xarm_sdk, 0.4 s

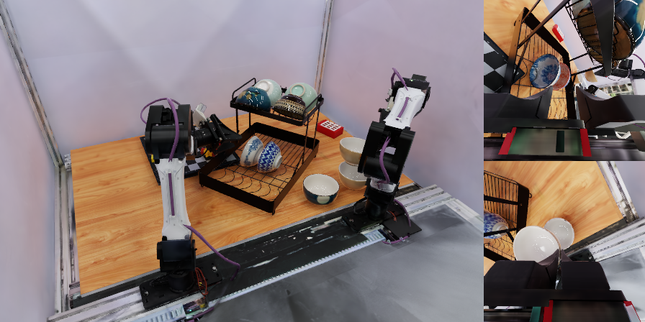R 123 -380 172, 53 -10 -84, -55 -80 -25, 5. L 368 8 154, 26 -96 -14, -50 -25 83, 51. Camera -548 381 775, 74 -33 -58, -40 -92 0
right.set_servo_cartesian([123.1, -380.4, 172.3, -163.4, -28.3, -42.8])
right.set_gripper_position(47)
left.set_servo_cartesian([367.9, 8.3, 153.9, 99.3, -32.8, 10.1])
left.set_gripper_position(503)

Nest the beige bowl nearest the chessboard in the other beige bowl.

right.set_servo_cartesian([128.1, -396.7, 157.5, -164.6, -32.9, -40.8])
right.set_gripper_position(0)
left.set_servo_cartesian([378.7, -5.6, 141.0, 98.4, -28.0, 8.4])
left.set_gripper_position(494)
